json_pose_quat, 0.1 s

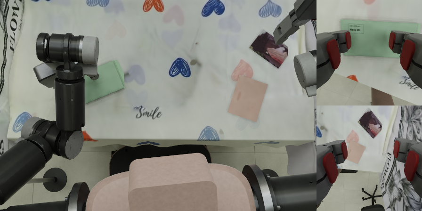R 417 -414 269, -1 -2 -100, 1 -100 2, 106. L 411 244 61, 9 4 -99, 30 -95 -1, 90. Camera 81 16 1173, 19 -2 -98, -11 -99 0
{"right": {"position": [0.417, -0.414, 0.269], "rotation": [0.009, 1.000, 0.007, -0.003], "gripper": 0.106}, "left": {"position": [0.411, 0.244, 0.061], "rotation": [0.013, -0.987, -0.151, -0.050], "gripper": 0.090}}

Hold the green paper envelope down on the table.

{"left": {"position": [0.411, 0.244, 0.059], "rotation": [0.015, -0.986, -0.158, -0.049], "gripper": 0.089}}
